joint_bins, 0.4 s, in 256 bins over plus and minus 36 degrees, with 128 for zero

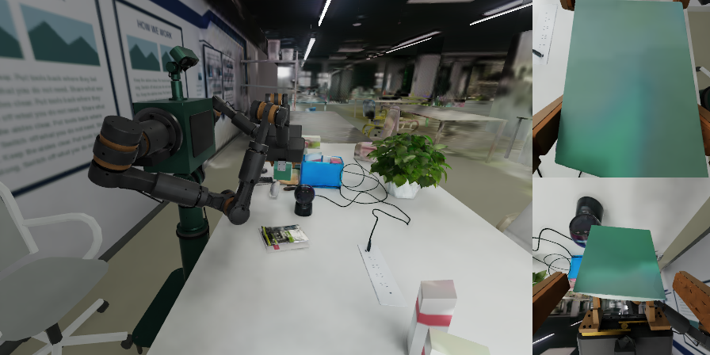R joints 151 -115 74 96 50 -122 -17, 402 -59 282, 0 70 -71, -100 3 3, 72. L joints -143 -94 144 -110 -58 98 1, 401 24 272, 1 -57 -82, -100 0 0, 67. Camera 429 -985 567, -9 94 -34, 100 10 0

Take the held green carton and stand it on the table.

122 126 123 128 123 133 125 255 130 126 126 127 130 131 128 212
